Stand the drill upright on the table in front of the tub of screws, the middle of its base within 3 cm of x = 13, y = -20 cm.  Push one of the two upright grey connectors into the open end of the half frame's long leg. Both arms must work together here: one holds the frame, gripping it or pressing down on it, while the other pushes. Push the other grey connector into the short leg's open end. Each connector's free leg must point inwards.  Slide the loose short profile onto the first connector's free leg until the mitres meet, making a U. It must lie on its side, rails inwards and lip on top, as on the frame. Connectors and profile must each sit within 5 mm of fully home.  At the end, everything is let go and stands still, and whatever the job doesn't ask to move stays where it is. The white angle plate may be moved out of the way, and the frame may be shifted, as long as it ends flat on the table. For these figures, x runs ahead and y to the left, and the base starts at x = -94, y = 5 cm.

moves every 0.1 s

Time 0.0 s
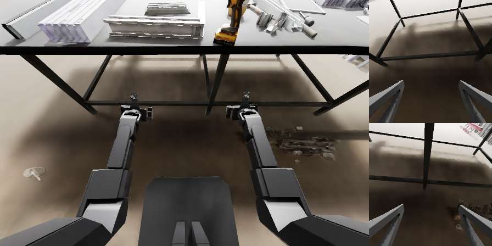C560 R572633346508553584599487499099e579609229 L438635344490554583599515502099e433609227

R500493500e500493500 L500493500e500493500 B500500501
R498487498e500486498 L500484501e501486501
R498480498e500479498 L500478501e501479501
R499474499e500474499 L500472501e501474501
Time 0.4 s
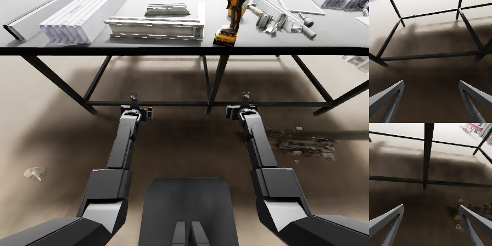C560 R573629350509553584599487498099e580604233 L439630349490554583599515501099e433605232

R499469499e499469499 L500468501e500469501
R499465499e499466499 L500464501e500465501
R499461501e499462500 L500461502e501462501
R499459501e499458500 L501456503e501458501
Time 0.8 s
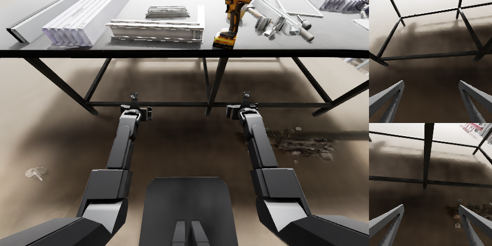C560 R572627351510554584599487497099e578604233 L438629351491556583599515500099e431605234

R500459500e499454499 L500456502e501454500
R500458500e499450499 L500456502e501450500
R499458501e498446499 L499456502e501446500
R498459501e496443498 L499455502e503442500
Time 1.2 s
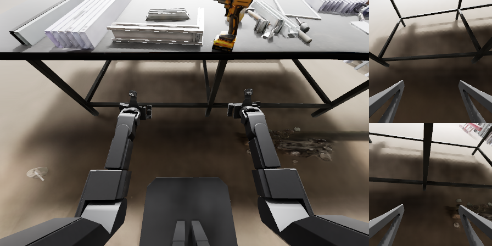C560 R571625349510554583599487497099e578605232 L436627348491556582599515501099e429605232

R498459501e495439498 L499455502e504439499
R498457501e494436498 L499455502e505435499
R499463502e493439498 L499462503e506438499
R499470502e491442498 L500469503e507442499
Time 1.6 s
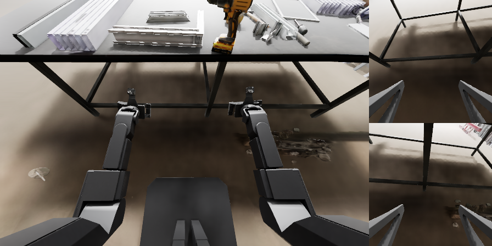C560 R571626348509554584599487498099e580609231 L436628346490556583599515502099e429610230

R499469501e491439498 L500467503e508438499
R499473500e491442498 L500471502e508441499
R499468501e490438497 L500466502e508437499
R499472501e491440498 L500470502e508440499
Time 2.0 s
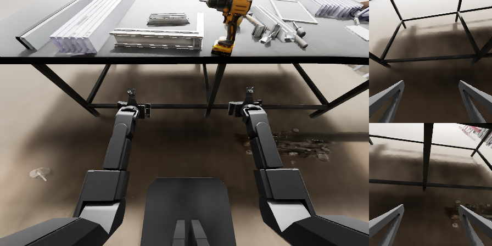C561 R570623352508554584599487498099e579606236 L435625350490556582599515502099e429607234

R499467501e491436497 L500465503e508436499
R499471501e491439497 L500469502e508439499
R499473502e490443497 L500471503e508442499
R499470501e490439497 L500468502e508438499
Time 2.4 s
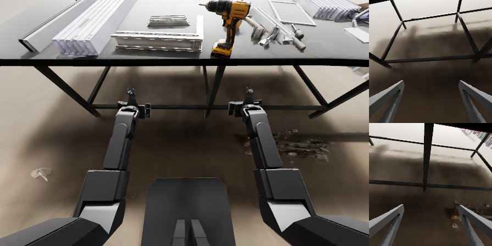C560 R572622350509554584599487498099e581606233 L438624349491555583599515501099e430606232

R499473500e491441497 L499471502e508441499
R499468501e491437498 L500466502e508437499
R499472501e491440498 L499470502e508440499
R499468501e491437497 L500465503e508436499
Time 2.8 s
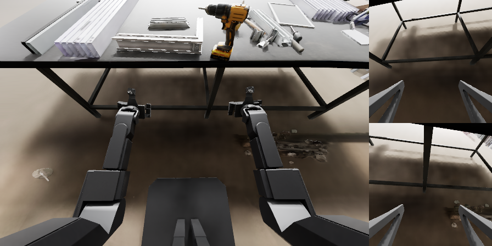C560 R572621352509554584599487498099e581604235 L437623350490556582599515502099e430605233

R499471501e491439497 L499469502e508439499
R499474501e490443497 L500471503e508442499
R499470501e491439497 L499468502e508438499
R499473500e491441498 L499471502e508441499
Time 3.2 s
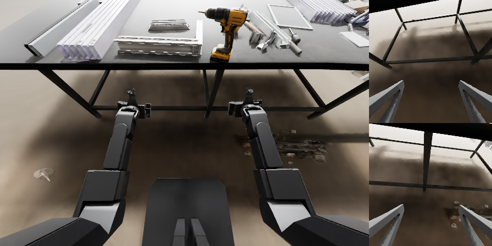C560 R572622349509554584599487498099e581605232 L437624347491555583599515501099e430605231

R499468501e491438497 L499466502e508437499
R499472501e491440497 L499470502e508440499
R499468501e491437497 L499465503e508436499
R499471501e491439497 L499469502e508439499
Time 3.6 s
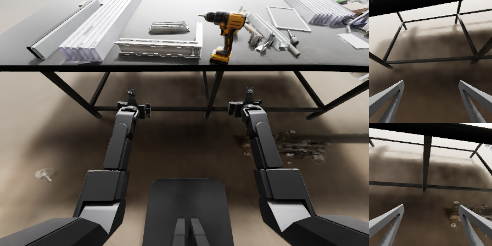C560 R574623350509554584599487498099e583606233 L440625349491556582599515501099e432606232

R499473501e490443497 L499471503e508442499
R499470501e491439497 L499467503e508438499
R499473501e491441498 L499470502e508441499
R499473501e491443497 L499471502e508442499
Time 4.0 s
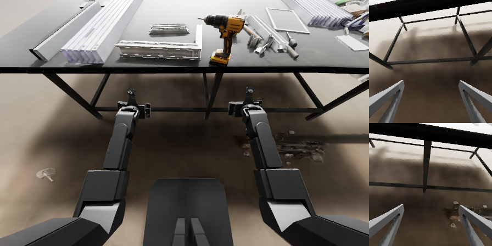C561 R573624350509554584599487498099e582607234 L439626349491555583599515501099e431607233

R499477501e491445497 L499475502e508445499
R499480500e491448497 L499477502e508448499
R499482500e491451497 L499479501e508451499
R500482499e492454497 L499483501e508454499
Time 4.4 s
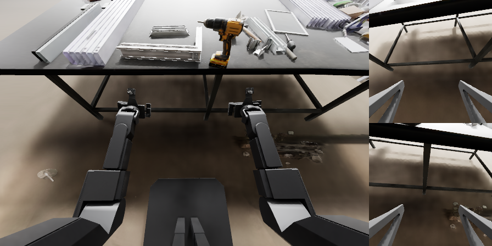C561 R576624349509553584599487498099e584606232 L441624348491554584599515501099e433606231

R500483499e493457498 L499484500e507457499
R499483499e493460498 L499484500e506459499
R499483500e493463498 L500483500e506462499
R498484500e493466498 L501484500e506465499
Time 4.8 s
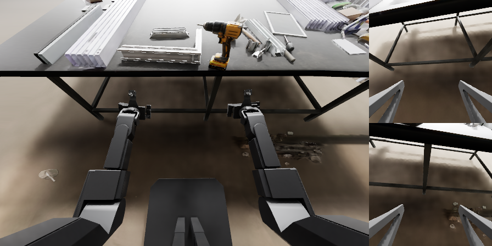C560 R572630348509553584599486498099e579609230 L437631347491554583599516501099e429609230

R500484499e495468498 L501484500e506468499
R501483499e496471499 L501483500e506471499
R501482500e497473499 L499483500e504474499
R500483500e498476500 L499483500e502476500
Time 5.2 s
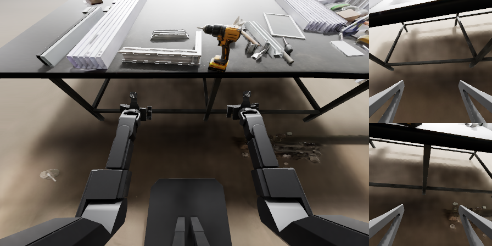C560 R574629350509553584599486498099e580605233 L439630349491555583599515501099e433606232

R500484500e499479500 L500484500e501479500
R500484500e499482500 L500484500e501482500
R500486500e499485500 L501487500e501485500
R500488500e499488500 L500489500e501488500
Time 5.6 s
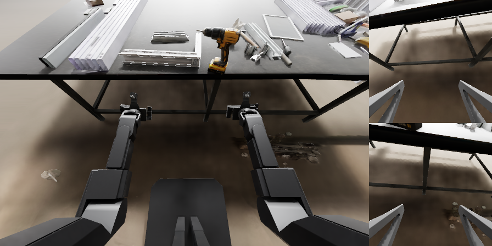C560 R578628351508553584599486499099e586605233 L443629348490555583599515502099e438605231

R500491500e499491500 L501492501
R500494501 L500495501
R499496501 L500497501
R499498500
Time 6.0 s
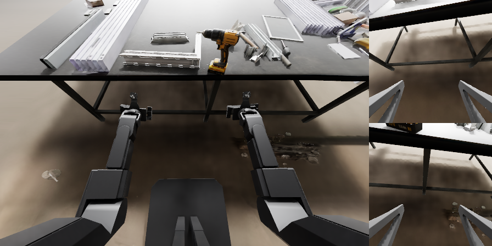C561 R571630351508553584599486499099e579606233 L436631348489555583599515502099e432606231

hold
R500498501
R500498501
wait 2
R507487493498499500500 L502486493497502500500
R515475485496498501500 L504473485495503499500
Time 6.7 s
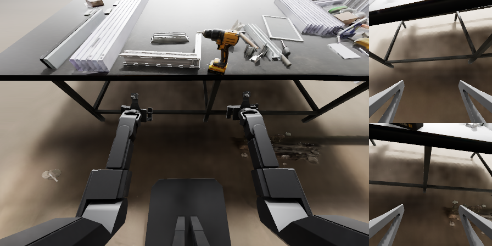C561 R571628349506557582599488501099e581605232 L438631346491560580599515500099e431606230

R525454478497497501500 L504445481497505499500
R538444472496497499500 L504435473495507500500
R539437472498496498500 L500429472497507501500
R535438472498496499500 L500429472497507501500
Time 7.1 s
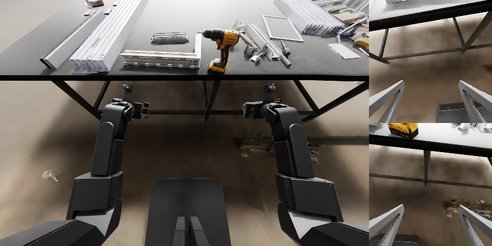C561 R583610338500565576599492508099e593601227 L442611335500571571599510489099e426605229

R533441471496496499500 L503430472496508501500
R534442471496496499500 L503428474497508501500
R534441471496495498500 L502423478498507501500
R535443470495496498500 L503423478498507501500e365397554
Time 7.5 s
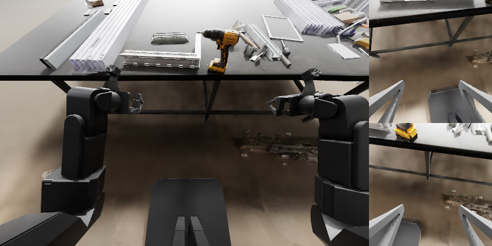C561 R595590325492572568599496515099e609591223 L444588324511578561598499483099e411593237

R534444471495496498500e556451486 L500430471496512509500
R533444471495496498500e557441482 L506433465493513507500e408354556
R536446468493496495500 L507435466495513506500e450376539
R534446470495497498500 L509442468495511504500
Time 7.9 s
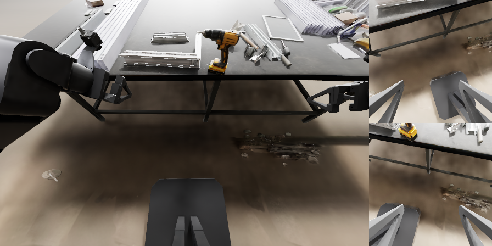C561 R608568313487578561597499522099e629570217 L447564313517586548595498470099e375545256

R531449472495497499500e537433474 L505458475497508503500
R533452472493497497500e537419469 L500470483500505503500
R528463479493498496500 L498492487497502502500e494471496
R521476488497500498500 L497495494
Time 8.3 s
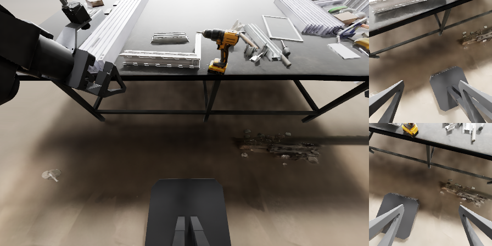C561 R618551303486583554596499527099e640548208 L449553308519587545593499464099e373529260

R508492495e504482492 L495499494
R505498498e503486496 L497502494
R501498500 L497501494
R500497501 L497501494
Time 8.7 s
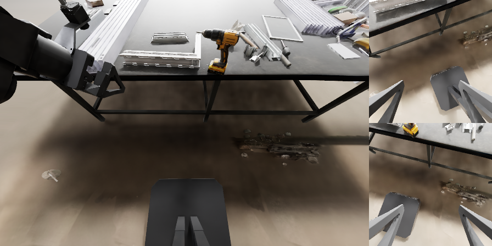C561 R620550302485583554596499527099e640545206 L448554308518587545593500464099e372528259

R500498501 L498500496
R500498501 L499499498
hold
hold
